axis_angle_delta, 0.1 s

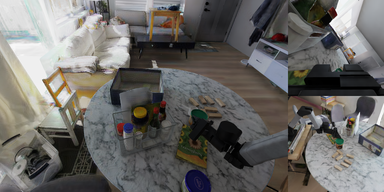R 570 -61 76, 98 -19 -7, -5 -59 81, 7. Camera 370 455 587, 59 -51 -62, -63 -78 5

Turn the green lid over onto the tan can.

position: -0.1 -0.3 0.4; rotation: 0.89 0.36 0.27 0.6; gripper: 0.2
